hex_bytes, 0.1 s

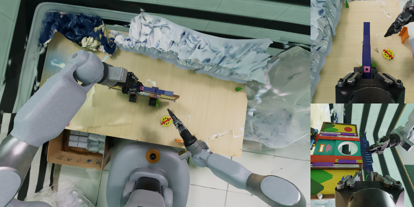R 62 768 11, -56 -18 81, 7 -98 -18, 25. L -68 727 116, 49 87 -9, -19 1 -98, 20. Camera 987, -1 100 6, 100 1 0

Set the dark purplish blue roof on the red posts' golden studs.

800800800800800800BF27F58027F9800800800D5A
